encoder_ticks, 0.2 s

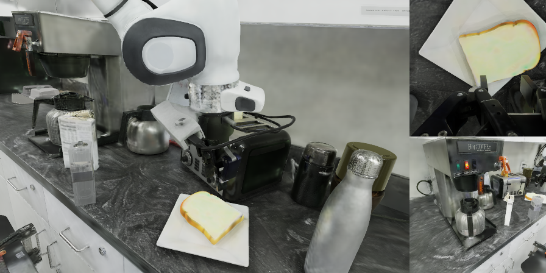R joints -1 -3 -27 -140 6 148 -14, 468 -237 130, 20 -2 -98, 35 93 6, 45. Camera 111 -470 382, 74 57 -35, 64 -77 10
2032,2012,1743,457,2121,3728,1891,45

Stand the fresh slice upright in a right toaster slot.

2035,2174,1747,555,2181,3816,1955,45
